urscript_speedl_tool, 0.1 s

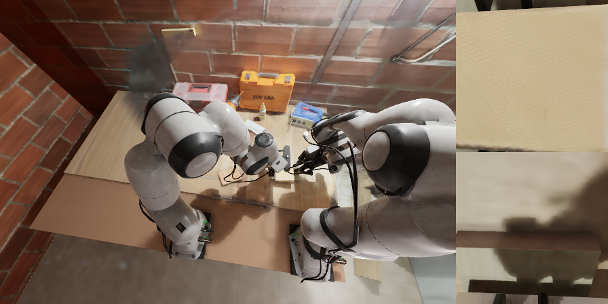R 304 872 402, -52 85 5, -7 2 -100, 26. L 185 886 408, 26 96 10, -11 13 -99, 41. Camera 929, -6 86 51, 100 7 0

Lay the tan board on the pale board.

speedl(in_tool([0.026, -0.001, -0.020, 0.00, 0.00, 0.00]), a=5) # right
rq_move(184) # right
speedl(in_tool([-0.023, 0.001, -0.012, 0.01, -0.03, -0.01]), a=5) # left
rq_move(142) # left
